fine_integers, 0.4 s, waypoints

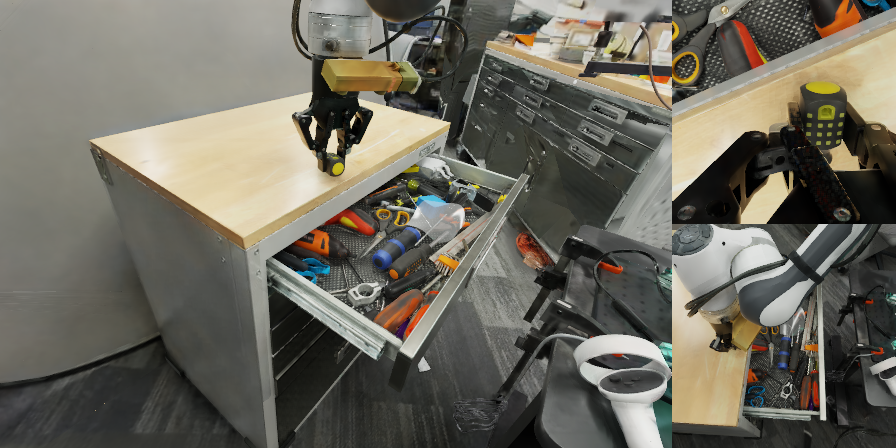R 611 211 24, 0 0 -100, 38 93 0, 29. Camera 287 624 260, 49 -66 -57, -78 -63 7
61116,21077,2422,6031,30816,-58,2856

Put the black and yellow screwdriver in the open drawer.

61305,21261,3172,5940,30853,-4,19
